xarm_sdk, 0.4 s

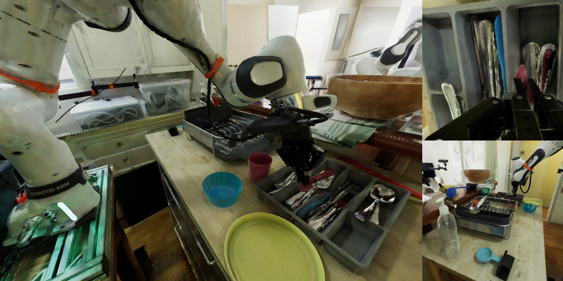R 587 -382 89, -1 -38 -93, 5 92 -38, 9. Camera 232 -554 370, 42 80 -44, 87 -49 -6
arm.set_servo_cartesian([587.2, -382.2, 89.0, -157.8, 0.7, 177.1])
arm.set_gripper_position(85)

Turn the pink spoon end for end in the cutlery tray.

arm.set_servo_cartesian([580.2, -378.7, 94.5, -157.8, 0.0, 176.7])
arm.set_gripper_position(2)
